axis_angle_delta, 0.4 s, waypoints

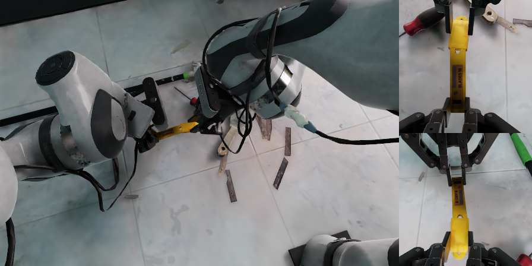R 438 -68 110, 5 63 -78, 100 -9 -1, 27. L 439 50 105, 0 -26 -97, -100 -1 1, 23. Camera 148 -5 755, 38 -10 -92, -28 -96 -1

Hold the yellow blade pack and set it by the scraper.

right position: -0.1 0.0 -0.2; rotation: -0.95 -0.25 -0.19 2.2; gripper: 0.0
left position: -0.1 -0.3 0.1; rotation: -0.06 -0.20 -0.98 0.5; gripper: 1.3
